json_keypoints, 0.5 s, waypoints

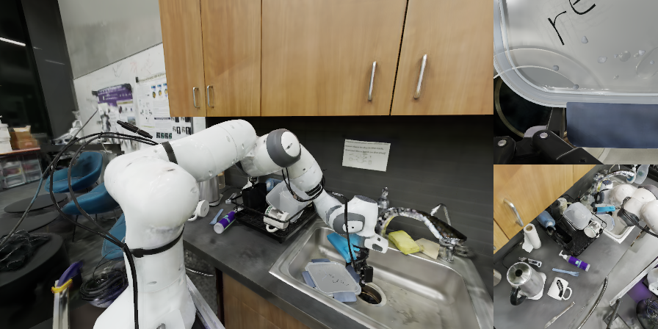R 664 -190 0, -1 0 -100, 59 81 -1, 86. Camera -97 -399 638, 65 72 -24, 74 -67 -1
{"arm": {"points": [665.0, -189.9, 120.2, 632.1, -233.1, 0.8, 695.0, -147.7, -0.3]}}

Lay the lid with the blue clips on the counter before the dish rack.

{"arm": {"points": [661.9, -185.9, 124.7, 644.2, -210.1, 4.9, 679.4, -162.7, 4.6]}}
